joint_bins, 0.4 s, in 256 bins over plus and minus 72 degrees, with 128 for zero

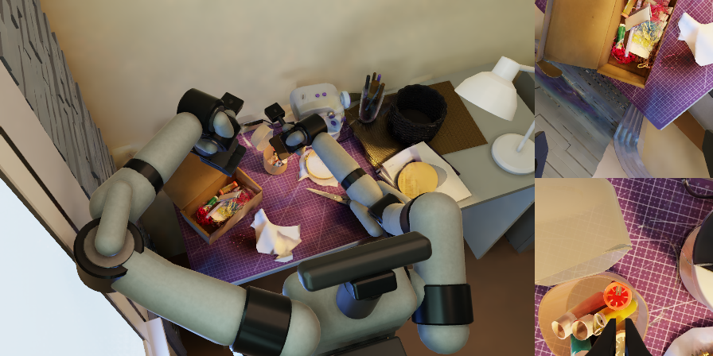R joints -20 3 -19 -83 19 69 7, 578 -62 87, 46 15 -88, 33 -94 1, 5. L joints -102 54 -79 -108 103 70 11, 391 153 396, 28 -1 -96, -65 -74 -18, 89. Camera -209 193 1293, 50 -13 -86, -26 -96 0

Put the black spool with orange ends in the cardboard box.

150 84 157 124 86 129 142 68 128 128 128 128 128 128 128 252
